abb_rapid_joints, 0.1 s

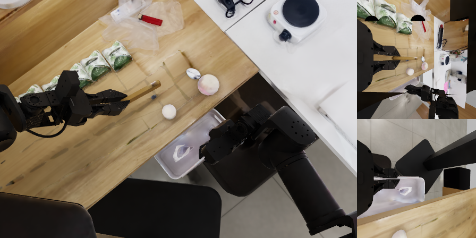R joints -7 -53 32 -99 14 -22 85, 248 -193 -61, -34 37 -86, 70 71 3, 3. L joints -5 46 -20 -137 42 66 -12, 369 58 62, 37 -61 -70, -81 -58 7, 14. Camera 173 -184 855, 20 9 -98, 12 -99 -7
T_ROB_R: MoveAbsJ [-6.8,-52.9,32.3,-99.0,13.6,-22.3,84.9], vmax, fine, tool0;
T_ROB_R: g_MoveTo 2.9;
T_ROB_L: MoveAbsJ [-5.5,45.5,-19.7,-137.0,42.1,65.6,-11.8], vmax, fine, tool0;
T_ROB_L: g_MoveTo 14.1;

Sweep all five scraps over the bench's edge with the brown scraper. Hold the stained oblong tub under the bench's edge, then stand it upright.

T_ROB_R: MoveAbsJ [-10.2,-53.3,33.8,-94.8,12.2,-25.1,85.1], vmax, fine, tool0;
T_ROB_R: g_MoveTo 0.0;
T_ROB_L: MoveAbsJ [-13.8,43.8,-25.2,-130.9,40.0,65.4,-15.8], vmax, fine, tool0;
T_ROB_L: g_MoveTo 0.0;
